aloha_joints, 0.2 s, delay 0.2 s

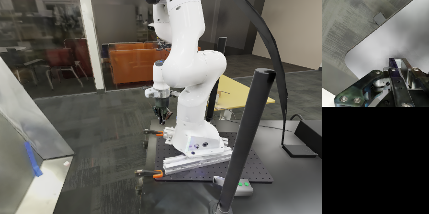R joints -56 23 -19 -151 -135 191 10, 114 -234 29, -1 -1 -100, -78 63 1, 14. Camera 114 581 556, 1 -88 -47, -100 -1 0
[-0.977, 0.408, -0.326, -2.641, -2.361, 3.326, 0.168, 0.16]

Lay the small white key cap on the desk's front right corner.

[-1.076, 0.417, -0.222, -2.643, -2.348, 3.296, 0.143, 0.00]
